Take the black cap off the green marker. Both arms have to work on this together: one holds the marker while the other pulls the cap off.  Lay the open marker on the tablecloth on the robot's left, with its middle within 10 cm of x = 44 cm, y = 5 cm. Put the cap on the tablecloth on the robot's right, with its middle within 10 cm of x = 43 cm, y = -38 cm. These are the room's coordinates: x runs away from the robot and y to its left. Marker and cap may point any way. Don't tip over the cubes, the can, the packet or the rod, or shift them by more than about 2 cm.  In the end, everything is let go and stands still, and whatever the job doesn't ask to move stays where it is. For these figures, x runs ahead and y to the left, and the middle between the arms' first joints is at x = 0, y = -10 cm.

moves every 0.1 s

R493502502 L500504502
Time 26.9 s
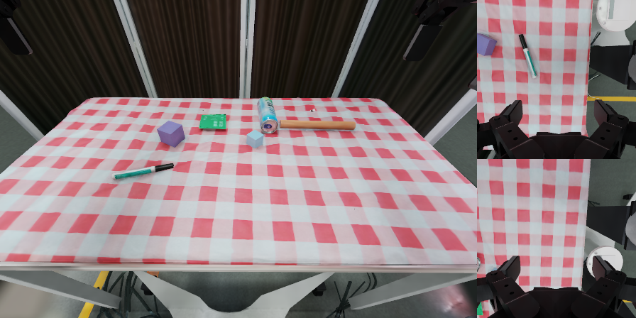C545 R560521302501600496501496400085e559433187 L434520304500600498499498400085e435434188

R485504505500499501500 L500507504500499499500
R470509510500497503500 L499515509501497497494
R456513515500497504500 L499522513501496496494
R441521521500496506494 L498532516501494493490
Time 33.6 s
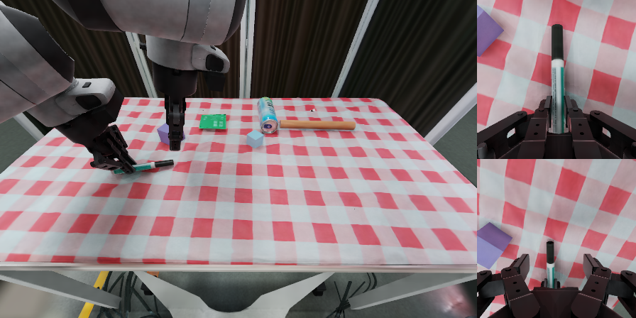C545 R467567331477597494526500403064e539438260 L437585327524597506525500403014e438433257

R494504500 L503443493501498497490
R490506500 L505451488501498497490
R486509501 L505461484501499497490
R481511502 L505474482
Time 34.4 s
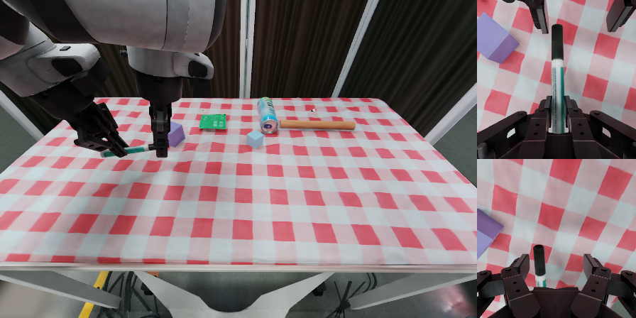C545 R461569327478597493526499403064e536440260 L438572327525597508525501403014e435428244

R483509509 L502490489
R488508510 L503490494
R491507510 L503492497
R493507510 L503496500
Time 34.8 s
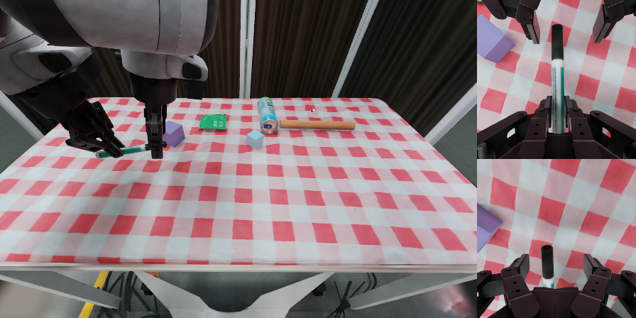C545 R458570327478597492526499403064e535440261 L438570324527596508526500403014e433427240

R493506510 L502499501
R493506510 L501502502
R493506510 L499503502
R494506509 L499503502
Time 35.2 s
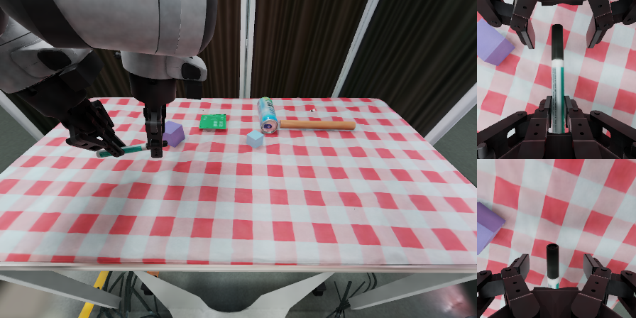C545 R458570328477597493526499403064e535441262 L439569324527596508526501403014e433427239

R496505506 L498503502
R498503503 L498503502
L499503502
L499503502
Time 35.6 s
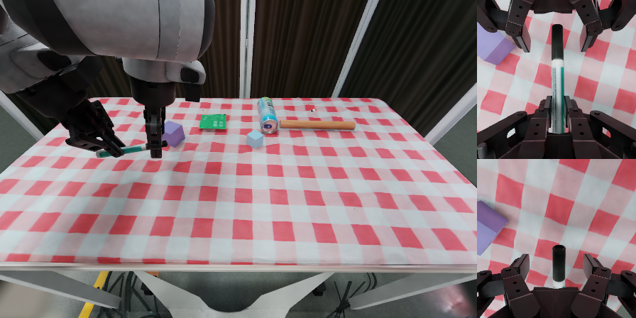C545 R457572330477597493526500403064e534442264 L439569324527596508526501403014e433427239

R501498500 L499502502
R501498499 L499501503
R502498499 L499500504
R502498499 L499500504
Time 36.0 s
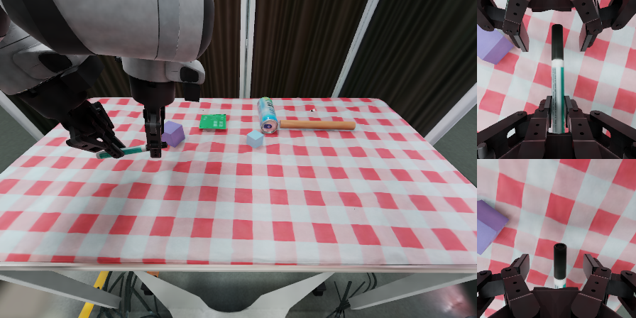C545 R456572330477597494526500403064e534442264 L438570324527596507526500403014e433427239

R502498499 L499500503
R502498499 L499500502
R502498499
R502498499
R502498499
R501499498
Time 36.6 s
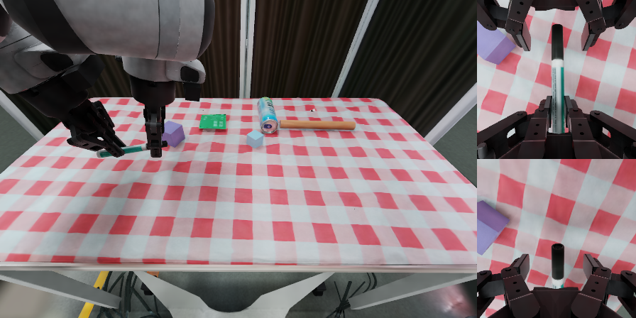C545 R456572330477597494526500403064e534442264 L438570324527596507526500403014e433427240

R501499498
R502500498
R502500498
R502500498
R502500498
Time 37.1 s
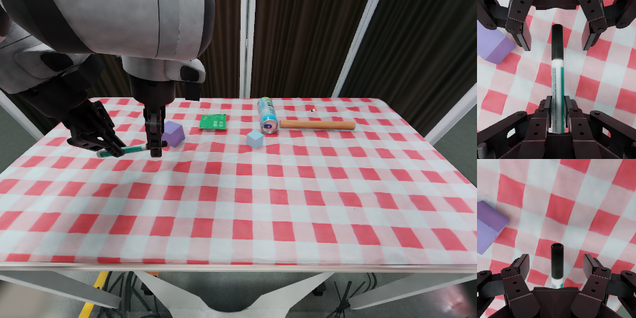C545 R457571330477597494526500403064e534442263 L438570324527596507526500403014e433427240

hold
hold
hold
hold
hold
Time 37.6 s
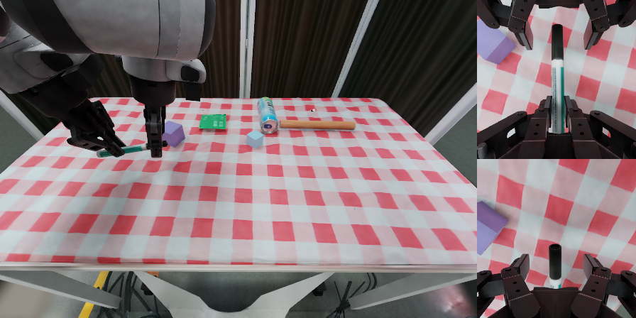C545 R457571330477597494526500403064e534442263 L438570325527596508526500403014e433427240

R499500501500500500460
R498500501500500500460
R498500501500500500460
R498500501500499500460
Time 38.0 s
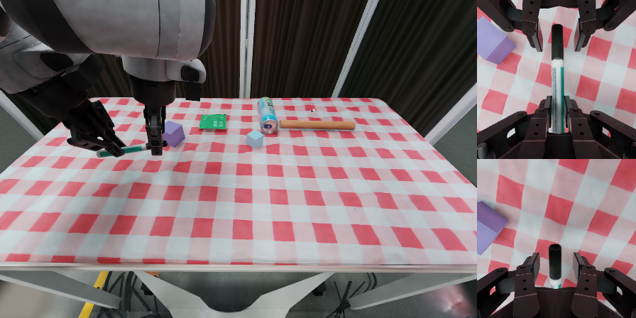C545 R457571330477597494526500403041e534442263 L438570325527596508526500403014e433427240

R498500501500499500460
R498500501500499500469
R498500501500500500479
R498501501499500500487
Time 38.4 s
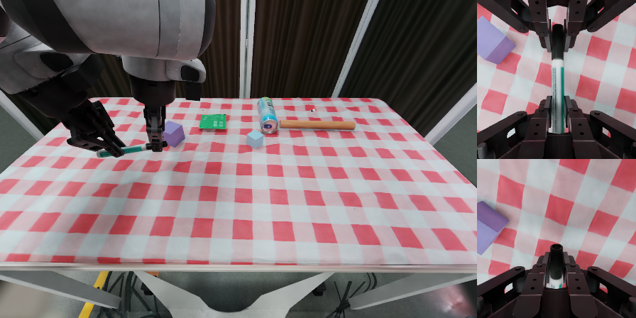C545 R457571330477597494526500403014e534442263 L438570324527596508526500403014e433427240

R501501501499500500487
R504501502499500500487
R512501504
R520501506
R529501509
R537501511
R539500510
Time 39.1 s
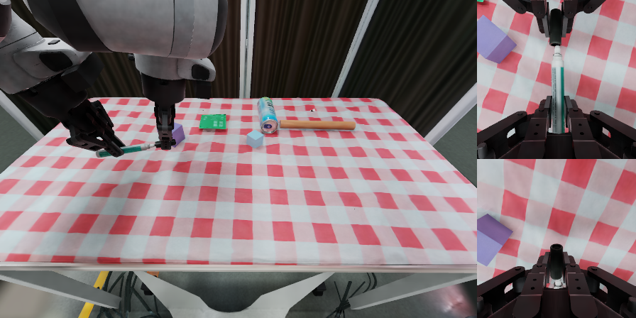C545 R461572332478597494525500403014e535442263 L438570325526596508526501403014e433427240

R534499507 L502500499
R522498501 L502500499
R511497497 L502500499
R505497494 L502500499
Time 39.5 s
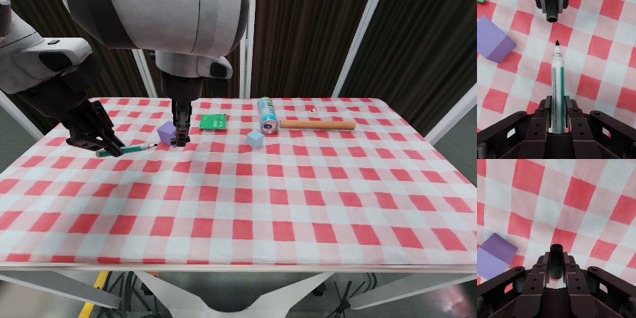C545 R469572335479598495525500403014e538441264 L438570325526596508526501403014e433427240

R503498494 L502500499
R502498494 L502500499
R502498494
R502498496
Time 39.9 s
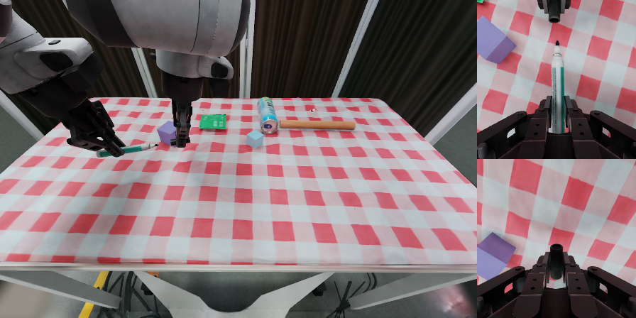C545 R469572334478597494526500403014e538440263 L438570325526596508526501403014e433427240

R502499497
hold
hold
hold
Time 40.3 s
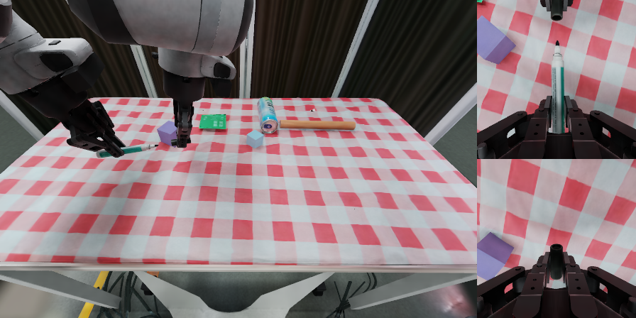C545 R470571333477597493526499403014e539440263 L438570324526596508526501403014e433427240

hold
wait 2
R509500501 L503500501
R519500500 L506500502
R537500500 L511500504
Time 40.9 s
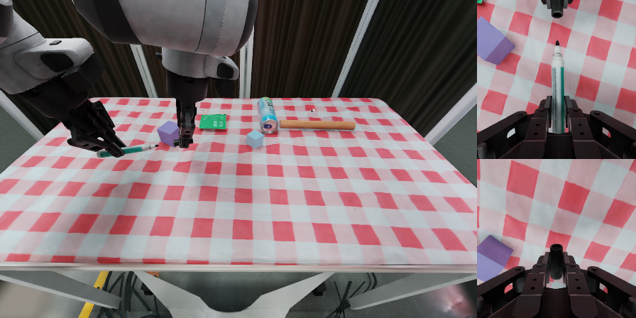C545 R473572333477597493526499403014e540439262 L439570324526596508525501403014e434427240

R551499499 L515500506
R566499497 L519501508
R575498496 L521503511
R581498495 L521506513
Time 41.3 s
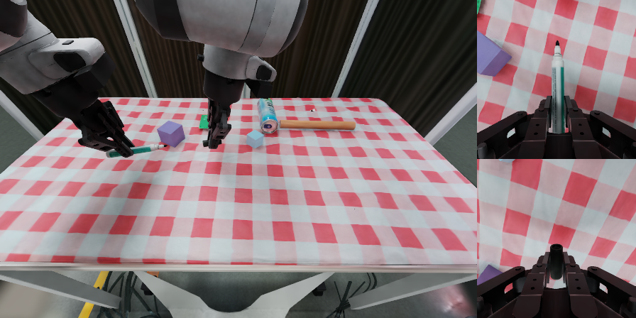C545 R491572334476597492526498403014e546436259 L444570324528596507524500403014e435427240

R583498494 L520509516500497501490
R583499494 L518513517500497501490
R582500494 L517516517500497502490
R581501494 L515520516500497502490
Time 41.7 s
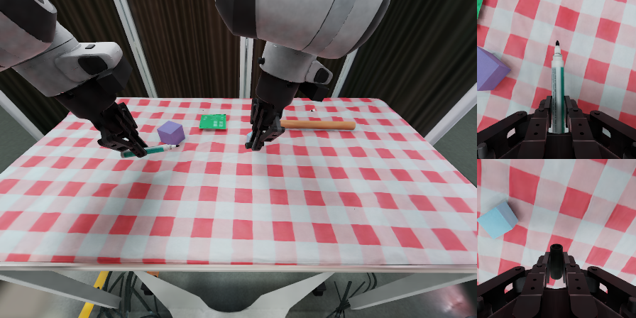C545 R517573333477597493526499403014e553433255 L450572326528596507524500403014e437428244

R580503495 L513523515500497502490
R580505495 L510525514
R579508496 L508527514
R574511497 L505527513
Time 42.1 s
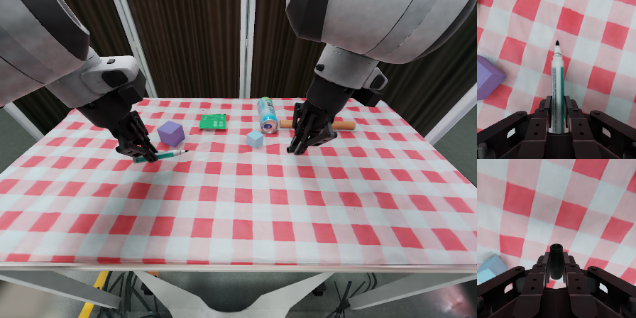C545 R539575331477597493526499403014e558432253 L454577327528596507526499404014e440430249

R569514498 L503526513
R558518499 L501524512
R549523500 L500522512
R536527502 L499519512
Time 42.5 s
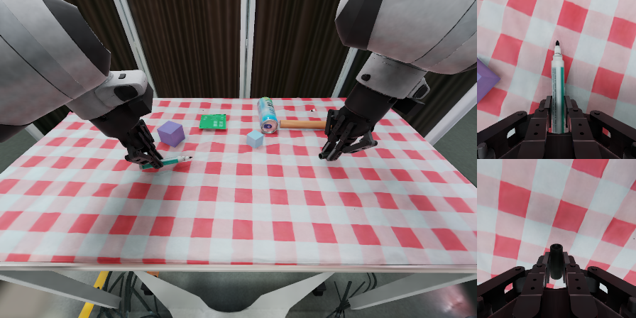C545 R560579329476597493526500403014e563433254 L455583328527596507526499404014e442433256

R527530504 L499516511
R518528508 L498513511
R513526511 L498511510
R509521513 L497508510
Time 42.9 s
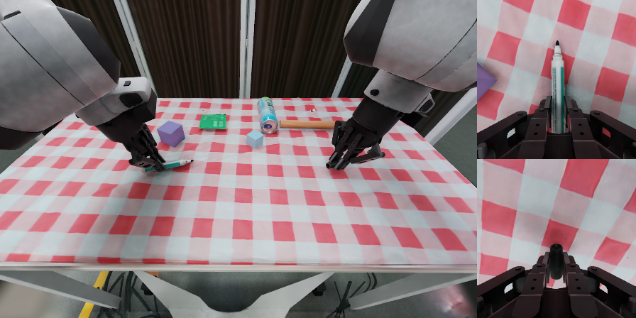C545 R565584327475597492526498403014e565435259 L455586328527596506526499404014e443434259

R507518513 L497507510
R506514513 L497506510
R506512513 L497505510
R506510512502500499523 L497505509501500501522
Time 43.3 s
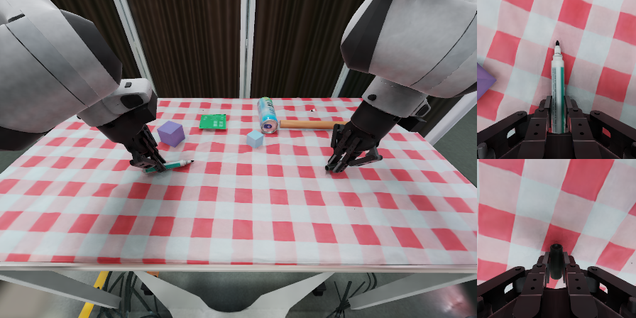C545 R565587327475597491526498404014e566436261 L455587328527596506526499403014e443435260

R505509512502500499523 L497505509501500501522
R505508511502500498522 L497505508501500500522
R505508511502500498512 L498504505501500500513
R504499509 L499494503500500500505
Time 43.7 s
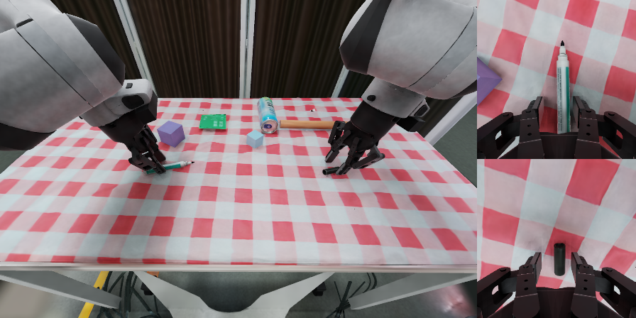C545 R566587329476597493526499403036e566436261 L455588330527596507526500404036e443436261

R503490506 L500484501
R502471504 L500466500
R502455501 L500451498
R501443497 L501440494
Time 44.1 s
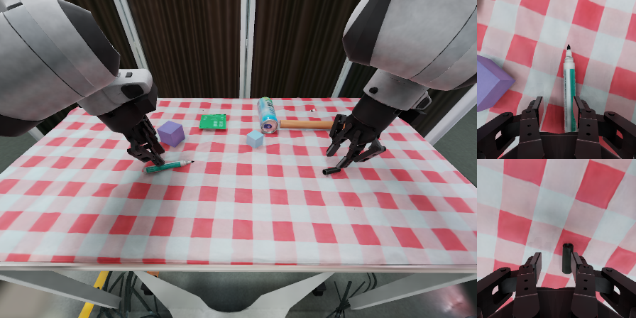C545 R566583332476597495527501404036e566435259 L454582334525596508525502403036e442434258

R500436494 L502435488
R499451491 L503451482
R498468489 L503469479498499499500
R499484487497501498500 L502485478497499499500
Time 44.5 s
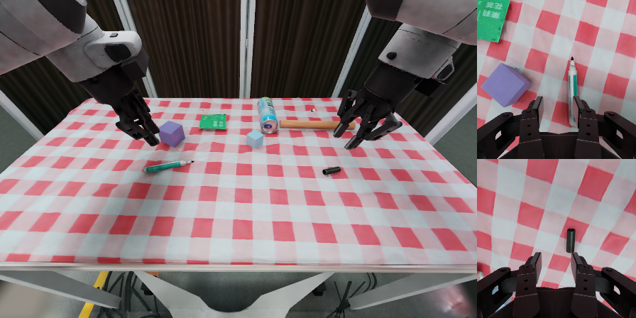C545 R567570334475597496527503404036e564431250 L454569336526596510525503403036e439429248

R499494485497501498500 L502494478496499500500
R499496485496501498500 L501496480496499500500
R499495488 L502495483496499500500
R499494493 L501494486
